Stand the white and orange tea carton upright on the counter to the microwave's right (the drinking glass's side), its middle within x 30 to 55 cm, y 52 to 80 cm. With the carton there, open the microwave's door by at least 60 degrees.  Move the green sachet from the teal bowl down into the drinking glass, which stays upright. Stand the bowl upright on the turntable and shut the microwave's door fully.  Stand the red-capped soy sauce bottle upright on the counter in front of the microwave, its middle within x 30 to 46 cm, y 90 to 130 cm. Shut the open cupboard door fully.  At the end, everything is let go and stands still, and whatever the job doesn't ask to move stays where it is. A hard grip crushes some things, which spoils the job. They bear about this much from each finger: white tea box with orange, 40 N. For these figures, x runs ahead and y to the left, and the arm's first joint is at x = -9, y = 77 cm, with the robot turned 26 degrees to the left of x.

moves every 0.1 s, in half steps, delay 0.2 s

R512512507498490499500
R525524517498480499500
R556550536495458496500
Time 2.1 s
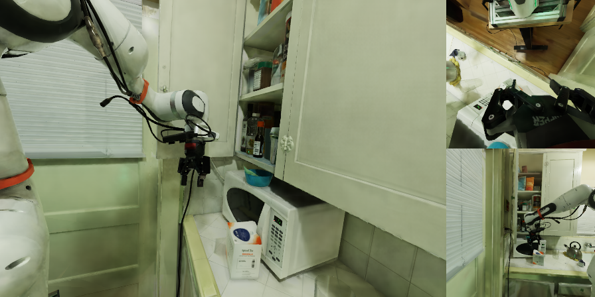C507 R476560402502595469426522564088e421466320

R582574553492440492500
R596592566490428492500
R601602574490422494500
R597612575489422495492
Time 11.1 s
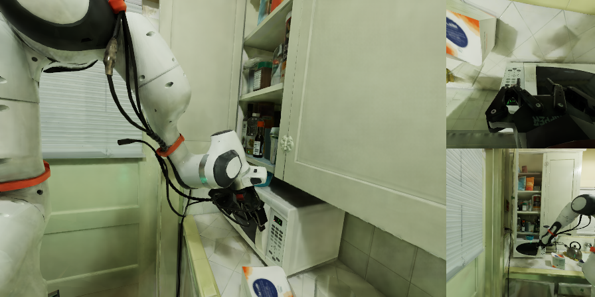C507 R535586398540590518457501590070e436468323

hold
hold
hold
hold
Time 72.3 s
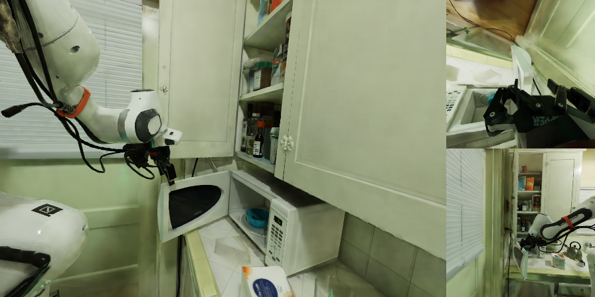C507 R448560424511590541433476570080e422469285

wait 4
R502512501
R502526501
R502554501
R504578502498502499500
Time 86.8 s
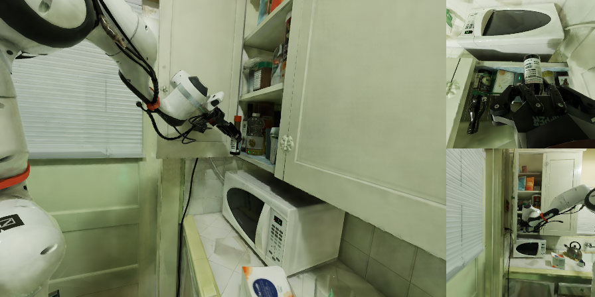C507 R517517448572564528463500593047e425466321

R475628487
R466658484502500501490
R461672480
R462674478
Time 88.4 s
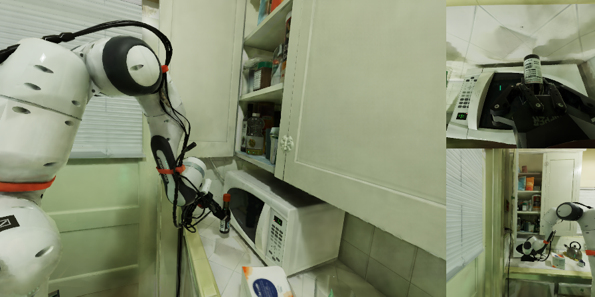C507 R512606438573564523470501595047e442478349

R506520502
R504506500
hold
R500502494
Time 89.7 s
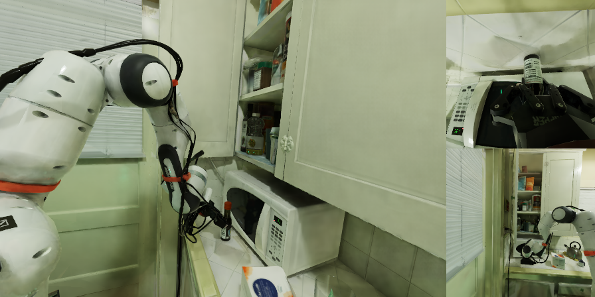C507 R513611439574563523471500596047e445482353

R498502495
R498502495499500502527
R498502495499500502527
R498502495499500502527
R497500497499500502520
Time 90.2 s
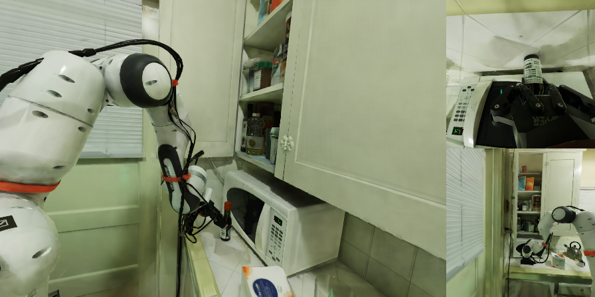C507 R513611439574563523471500596054e445482353

R496498498500500500511
R497496501
R497496503
R497496501
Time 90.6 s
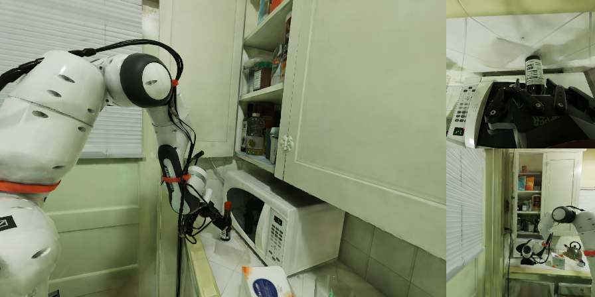C507 R513611438574564522471500596074e445482353

hold
hold
hold
hold
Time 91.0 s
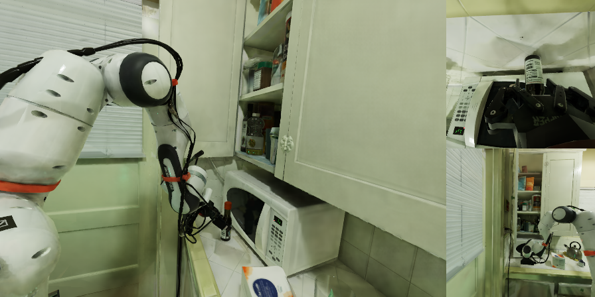C507 R513611438574564523471500596074e444481352

hold
R486496497
R474490494
R443474485
R419458475500500500500
R391440470496496500500
R373426467491490501500
R360414466485484500500
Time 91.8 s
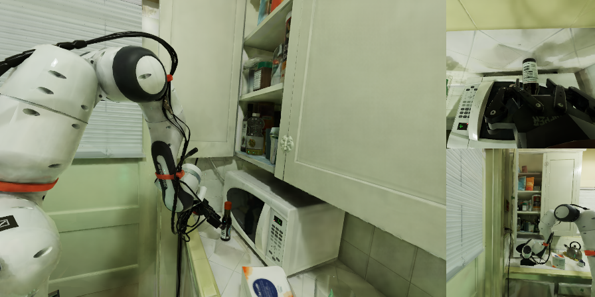C507 R503608437572564524469499595074e440477348

R354406466483478499500
R351402467481474499500
R350402466478472500500
R351400467480472501500
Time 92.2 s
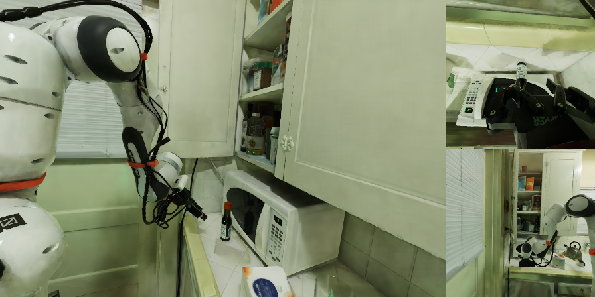C507 R480596435569567528459504591074e429470336

R354398470481472499500
R365388477488472497500
R371382482493474497500
R385370490500474496500
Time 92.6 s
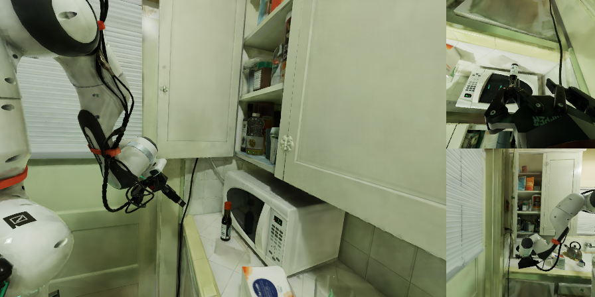C507 R457583432564570531447511584074e418466320

R395360493506476496500
R407348500515476495500
R414340504520478493500
R422338507525478493500
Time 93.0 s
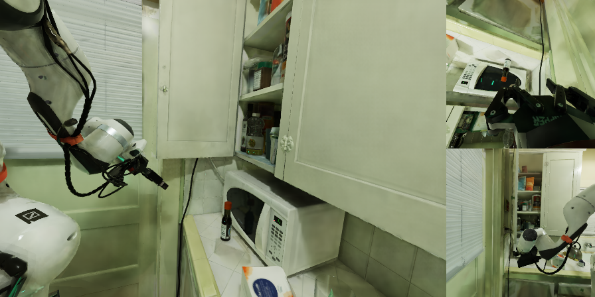C507 R439564432560568541436509577074e412466302

R423340507525480493500
R439370505519484495500
R453400504514488497500
R472440506506492500500
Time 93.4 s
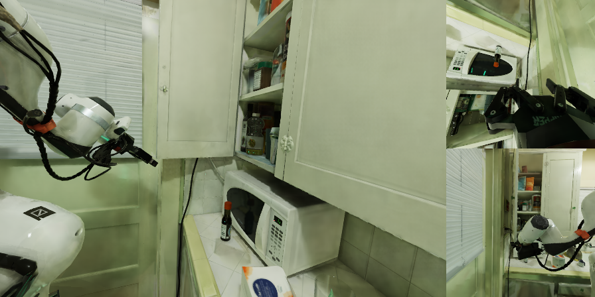C507 R428541434558559557429502570074e409469287

R484468507
R490486509
R492492510
R492492510
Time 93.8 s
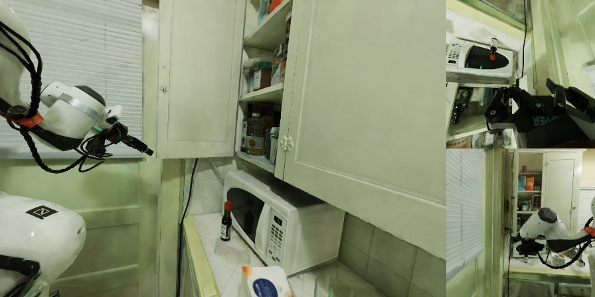C507 R426535433557556560427500569074e409471281

R492492510
R492492510
R494492510
R494496508
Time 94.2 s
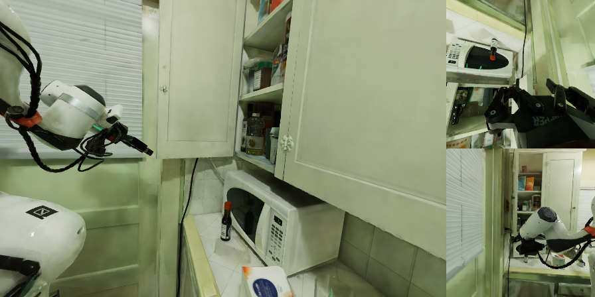C507 R425534433556557560427500568074e409471281

R497500507
R500502504
R501502503
hold
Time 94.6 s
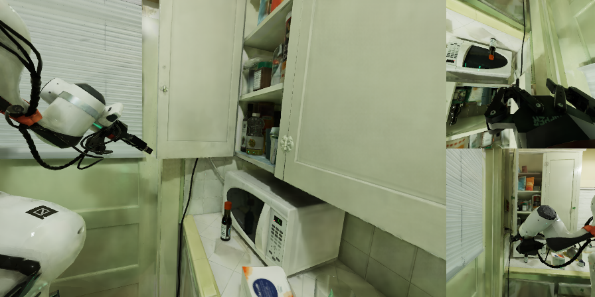C507 R425534434555557560426500568074e409471281

hold
hold
hold
hold
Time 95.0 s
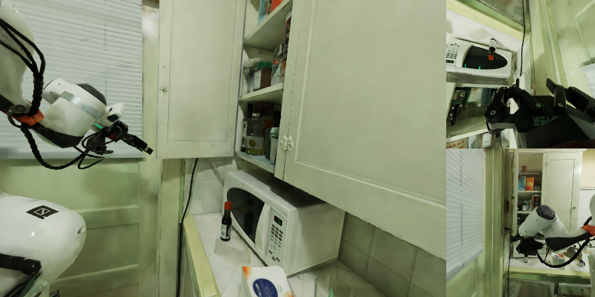C507 R425534435555558560427500568074e409471283

R513500505
R524500514
R551500534
R574498552
R582498549502500496500
R580500537
R565502505503500497500
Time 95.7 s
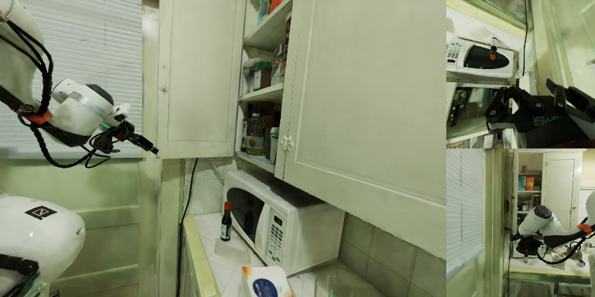C507 R433534438557558558428500570074e410470285

R553500476503500497500
R552496448503504497500
R556496426503506497500
R578496400505514498500
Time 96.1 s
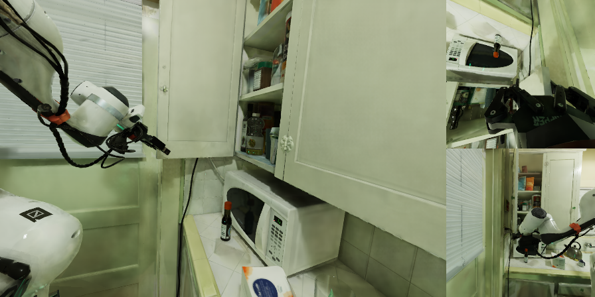C507 R443534438558559555431501572074e410469286

R593496380505520498500
R609498367503524497500
R620498361503528497500
R633498367503530499500
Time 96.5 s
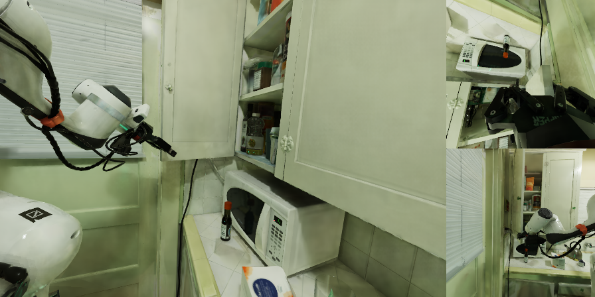C507 R455534425563559551437501578074e408473277

R640498371503532499500
R647500385501534498500
R652500398502534496500
R658500416502534496500
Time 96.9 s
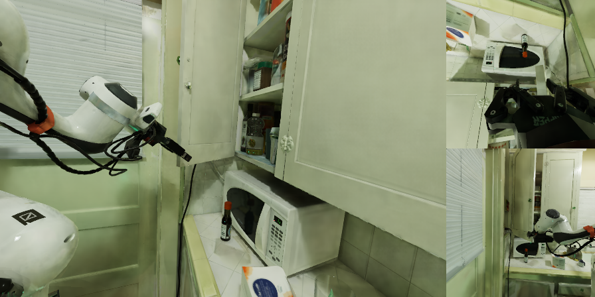C507 R475534408570560540450500587074e404478269

R663498431500532496500e484474554
R662498454500530496500
R661496476502528496500
R657498498503528497500
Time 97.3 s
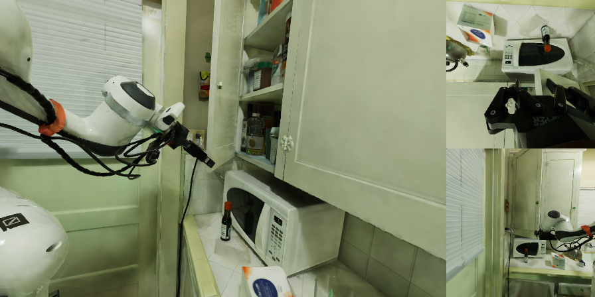C507 R498534394576560525467501595074e401477273

R653500513503526497500
R637500524504524495500
R623502531506520496500
R603502534506516496500
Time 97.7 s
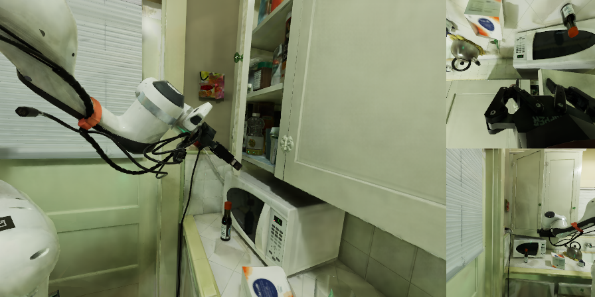C507 R519533391578561513482502598074e406471285

R586500533506512496500
R576498531506512496500
R568496528507510494500
R565496525504510495500
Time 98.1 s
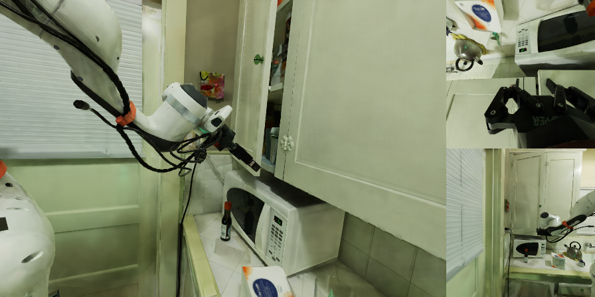C507 R532534394579561506490502599074e413466297

R564496522504510495500
R553498518504510495500
R542498513504510495500
R528498510504506495500
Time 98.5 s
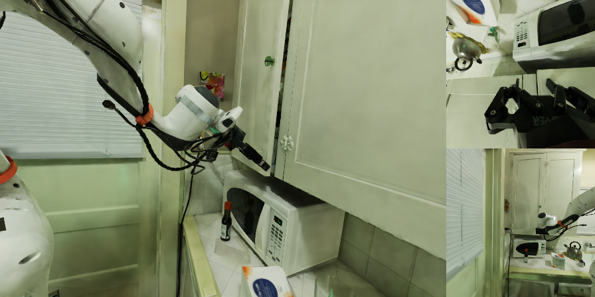C507 R540533397579561503494502600074e418465304

R517498507504504495500
R510496502504504495500
R507496499504504495500
R507496499504502495500
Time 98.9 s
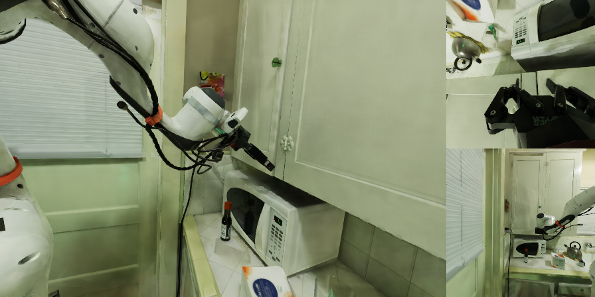C507 R542534398579561502496502600074e421465307

R504498500504502495500
R504498500
hold
hold
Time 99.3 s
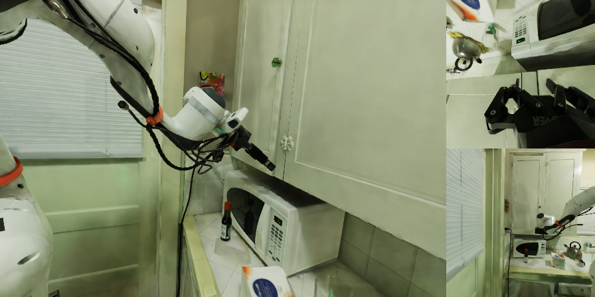C507 R543533397580560502498501600074e421465307

R498502504
R498502504
R498502504
hold
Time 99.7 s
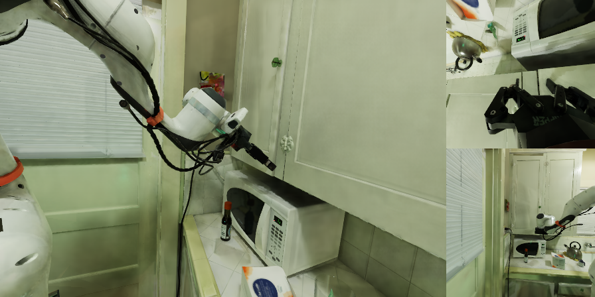C507 R543533398581559501498500600074e421465307

R486500498
R473498491
R441494480500500500508
R412490466500500500508
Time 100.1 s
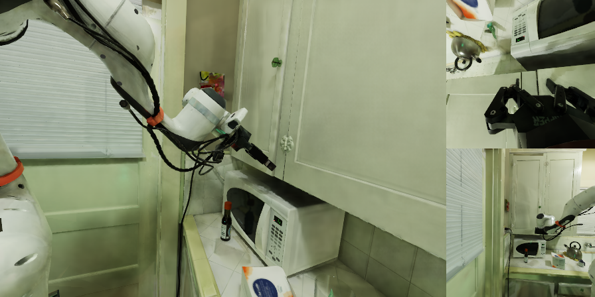C507 R543533398581559502497500600074e419465307

R394484454500502500511
R383482443
R397486445499504502506
R414492452500504504500
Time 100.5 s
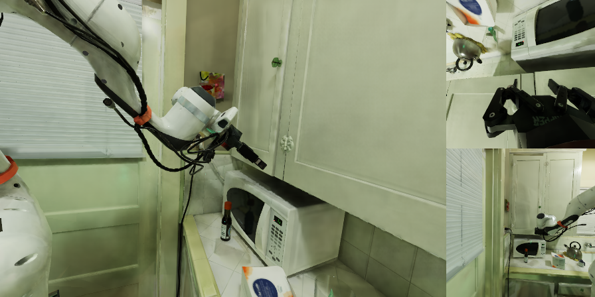C507 R533532397582558504495500600087e414466301

R442500461500504506500
R463504470500504506500
R476506479497504507500
R481506483497504507500
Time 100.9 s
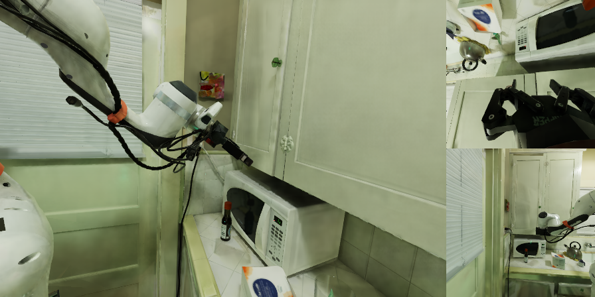C507 R524530393582557504495499600088e408468294

R484506487497504507500
R484504487497504507500
R485502489496502505500
R490500492
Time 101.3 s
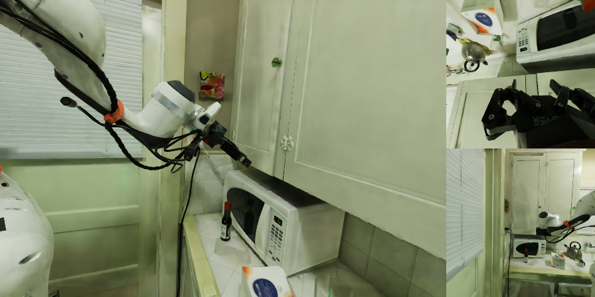C507 R523531392581558503497499600088e407468292

R494500493
R500500496
hold
hold
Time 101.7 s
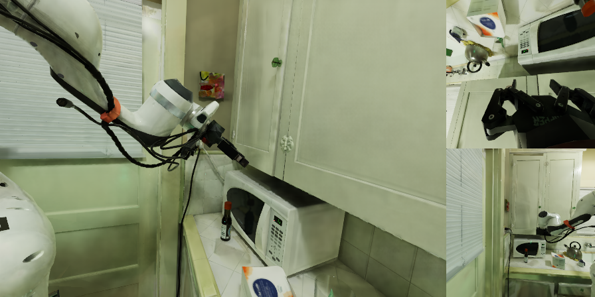C507 R521530391581559502497500600088e407468291

hold
hold
hold
hold
